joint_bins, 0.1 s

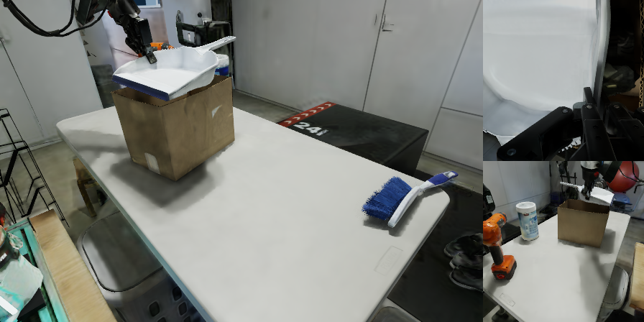R joints 26 -6 4 -113 -29 99 35, 490 145 276, 13 -47 -87, 1 88 -48, 8. Camera 144 -595 438, 56 63 -54, 73 -68 -3

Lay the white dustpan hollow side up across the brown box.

130 127 131 126 129 128 128 0
